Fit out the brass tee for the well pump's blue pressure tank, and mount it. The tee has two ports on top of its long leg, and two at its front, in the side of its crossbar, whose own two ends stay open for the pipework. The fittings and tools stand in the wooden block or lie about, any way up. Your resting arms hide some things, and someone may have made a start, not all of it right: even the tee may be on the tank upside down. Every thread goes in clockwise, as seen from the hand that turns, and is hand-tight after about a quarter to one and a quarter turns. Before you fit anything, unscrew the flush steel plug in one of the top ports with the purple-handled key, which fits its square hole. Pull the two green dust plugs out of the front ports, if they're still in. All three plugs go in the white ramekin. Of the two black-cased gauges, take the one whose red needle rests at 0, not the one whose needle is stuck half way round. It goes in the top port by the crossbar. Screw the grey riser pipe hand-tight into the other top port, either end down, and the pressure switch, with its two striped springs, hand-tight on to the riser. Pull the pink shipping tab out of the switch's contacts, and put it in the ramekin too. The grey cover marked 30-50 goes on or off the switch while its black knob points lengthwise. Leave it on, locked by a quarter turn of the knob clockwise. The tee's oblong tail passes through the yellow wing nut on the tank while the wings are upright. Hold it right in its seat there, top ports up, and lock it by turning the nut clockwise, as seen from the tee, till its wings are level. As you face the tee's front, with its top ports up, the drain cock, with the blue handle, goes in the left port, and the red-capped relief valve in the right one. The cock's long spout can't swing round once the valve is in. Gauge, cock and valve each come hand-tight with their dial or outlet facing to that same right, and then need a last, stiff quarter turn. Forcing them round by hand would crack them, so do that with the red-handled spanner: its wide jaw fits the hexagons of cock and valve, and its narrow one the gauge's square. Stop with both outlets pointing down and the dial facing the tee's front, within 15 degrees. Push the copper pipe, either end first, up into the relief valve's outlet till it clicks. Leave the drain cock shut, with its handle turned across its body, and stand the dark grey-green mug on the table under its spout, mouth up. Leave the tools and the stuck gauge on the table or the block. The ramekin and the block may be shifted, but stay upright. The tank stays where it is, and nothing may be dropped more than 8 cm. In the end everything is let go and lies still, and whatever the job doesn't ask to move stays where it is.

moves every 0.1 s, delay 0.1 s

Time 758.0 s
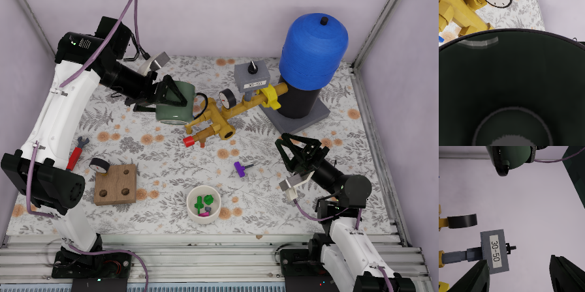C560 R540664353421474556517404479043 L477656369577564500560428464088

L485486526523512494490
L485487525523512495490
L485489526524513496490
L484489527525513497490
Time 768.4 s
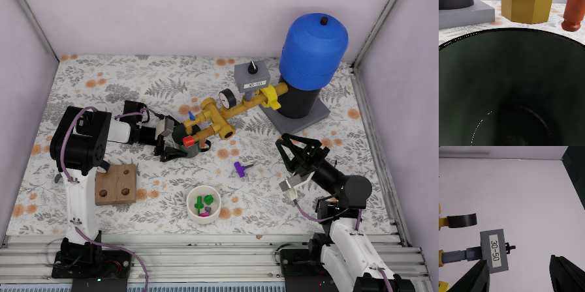C560 R540664352421474556517404478043 L481728385597523499500495400088

L500501503503497504490
L500501503503497504490
L500501503503497504490
L500501503503497504490
L500501503503497504490
L500501503503497503490
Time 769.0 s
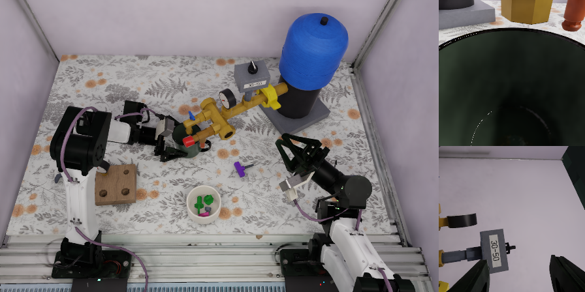C560 R540664352421474556517404478043 L481728385597523499500496400088

L499501503502497503490
L499501503501498501490
L499501503
L498501503
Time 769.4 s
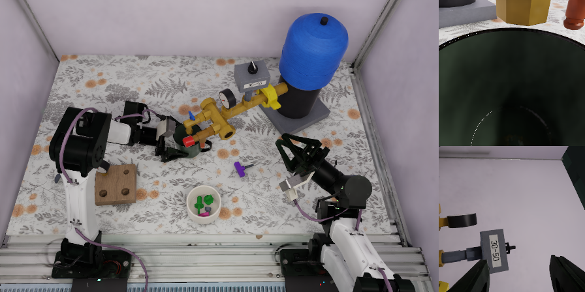C560 R540664352421474556517404478043 L482728385597525501502498400088

L498501502
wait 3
L501500500
L502500499501500500490
L503501498
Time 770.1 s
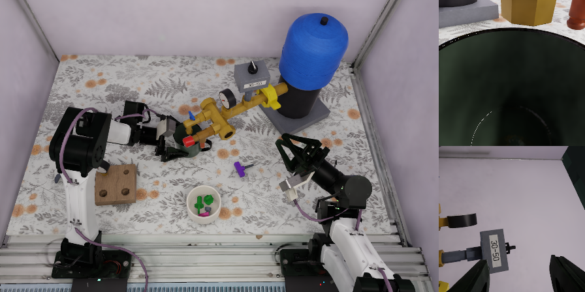C560 R540664352421474556517404478043 L482728386597526502502498400088

L502501497
L502502497
L502503496
L502504496
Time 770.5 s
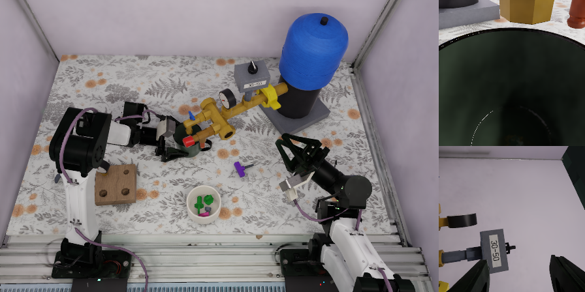C560 R540664352421474556517404478043 L482728386597525503503500400088

L502505496
L502505496
L502505496
L502505496
